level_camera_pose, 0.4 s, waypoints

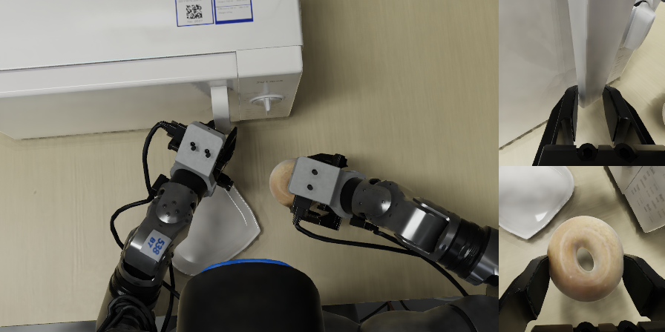R 75 886 121, -59 77 25, 30 -8 95, 63. L -36 857 196, 40 46 79, 89 0 -45, 24. Camera 959, 0 99 16, 100 0 0
R519722280441577525530492595063 L491714299540546579589500455024

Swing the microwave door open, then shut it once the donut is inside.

R519722280441577525530492595044 L490715293546546576586500448000
